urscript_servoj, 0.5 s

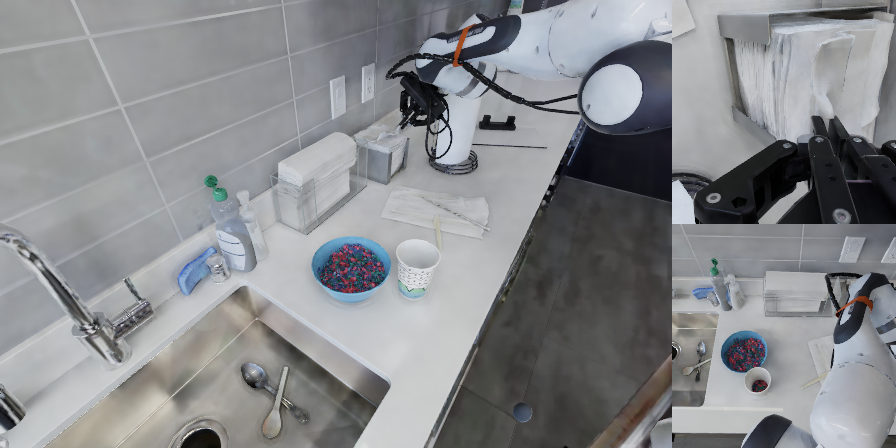R joints -12 53 -3 -61 30 142 42, 877 -171 180, 54 15 -83, 80 23 56, 8. Camera 156 507 584, 67 -39 -63, -53 -85 -4
servoj([-0.2102, 0.9191, -0.0494, -1.0679, 0.5175, 2.4764, 0.7261])
rq_move(231)

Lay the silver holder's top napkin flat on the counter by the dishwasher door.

servoj([-0.2421, 0.5808, -0.0429, -1.5479, 0.5914, 2.5729, 0.6069])
rq_move(254)
